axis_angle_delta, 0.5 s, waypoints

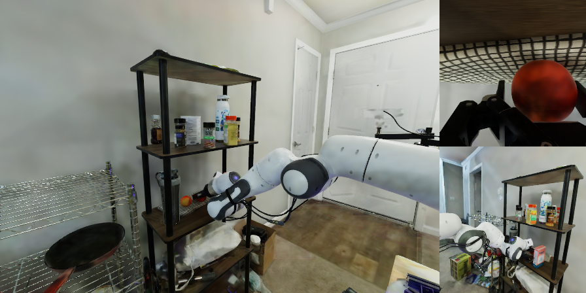R 924 -10 -315, 83 -1 -56, 1 100 0, 72. Camera 126 541 149, 74 -65 -17, -66 -75 1

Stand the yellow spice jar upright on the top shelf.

position: -7.7 0.1 3.9; rotation: -0.02 1.00 0.03 6.1; gripper: 7.2
